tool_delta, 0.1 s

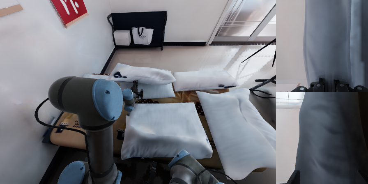R 71 788 34, 36 -4 93, 1 100 3, 87. L -41 643 663, 23 -1 97, 0 100 1, 15. Camera 907, -4 78 63, 100 5 0

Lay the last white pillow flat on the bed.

R500500500500500500501 L499496500502500500486
